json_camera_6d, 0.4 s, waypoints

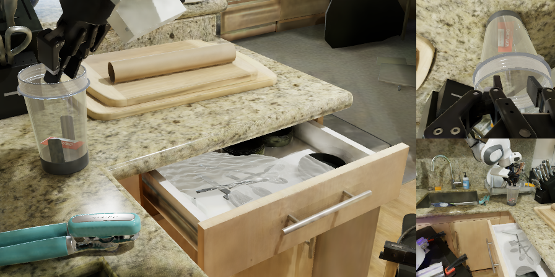R -213 -95 754, -45 67 59, -43 42 -80, 37. Camera 590, 0 -89 -46
{"arm": {"position": [-0.213, -0.095, 0.754], "rotation": [0.786, 0.610, -0.100, -0.427, 0.418, -0.802], "gripper": 0.037}}

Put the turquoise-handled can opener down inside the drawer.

{"arm": {"position": [-0.213, -0.135, 0.727], "rotation": [0.792, 0.604, -0.093, -0.418, 0.425, -0.803], "gripper": 0.037}}
